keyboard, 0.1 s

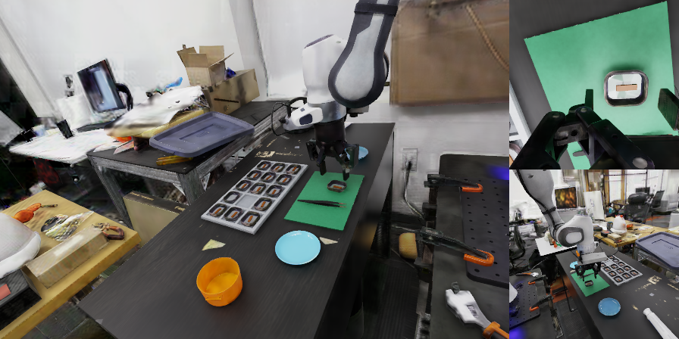R 137 403 637, 2 100 0, 72 -2 -70, 66. Camera 450, -10 47 88, 98 22 0

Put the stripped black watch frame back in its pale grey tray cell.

> f1
